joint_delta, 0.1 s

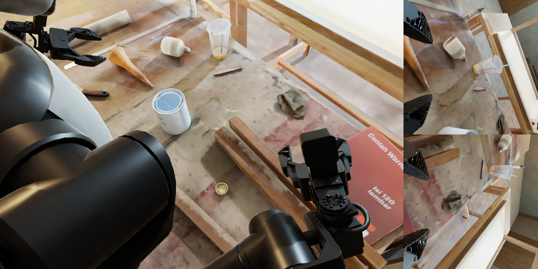R joints 20 -1 -36 -135 18 21 75, 379 -325 224, 76 42 -49, 59 -77 26, 80. L joints 22 12 43 -129 -11 25 -73, 370 395 219, 75 -40 -53, -58 -78 -23, 82. Camera 22 -374 769, 37 41 -83, 59 -80 -13

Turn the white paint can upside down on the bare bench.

R573499578509507371436489 L554503465535513348551486
